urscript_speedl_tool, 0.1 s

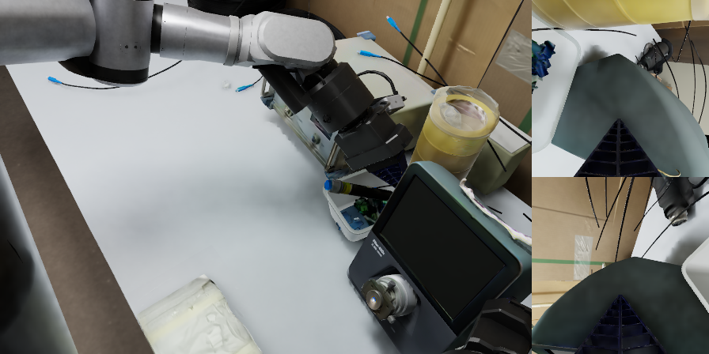R 317 526 218, 69 31 66, -8 93 -36, 0. L 233 546 412, 67 60 -43, 51 -80 -32, 0. Camera 718, 0 78 63, 100 0 0

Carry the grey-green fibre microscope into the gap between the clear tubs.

speedl(in_tool([0.008, 0.009, 0.023, -0.02, 0.01, 0.02]), a=5) # right
rq_move(255) # right
speedl(in_tool([0.027, -0.017, 0.016, 0.05, 0.06, 0.02]), a=5) # left
rq_move(255) # left
